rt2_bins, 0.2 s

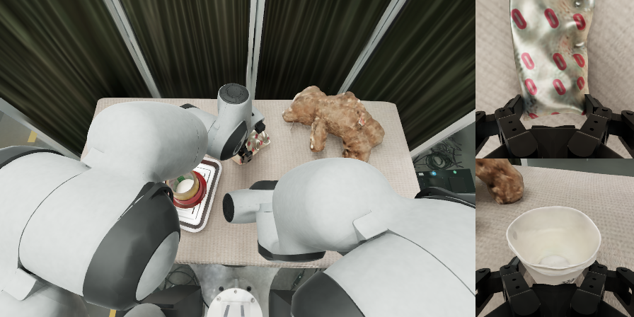R 390 -225 38, 24 -78 -58, -96 -29 -1, 65. L 548 23 34, 0 -1 -100, -74 -67 0, 72. Camera 185 -4 837, 39 2 -92, 5 -100 -1

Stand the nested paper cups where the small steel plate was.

0 127 130 129 128 130 128 0 127 128 128 129 128 128 0
